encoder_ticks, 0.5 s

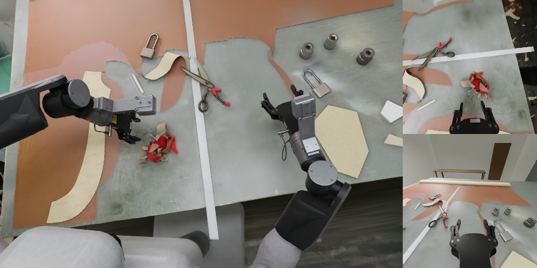R joints -4 11 34 -125 -2 47 51, 469 -318 151, 92 27 -27, 28 -96 0, 70. L joints -124 42 124 -109 -65 48 -44, 382 99 106, 4 -22 -98, -100 -7 -2, 54. Camera 148 -206 852, 28 14 -95, 4 -99 -13
2008,2172,2433,627,2030,2586,2625,70,642,2521,3454,803,1306,2599,1545,54

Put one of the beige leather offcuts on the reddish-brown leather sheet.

2008,2172,2433,627,2030,2586,2625,70,620,2440,3508,860,1465,2393,1408,52
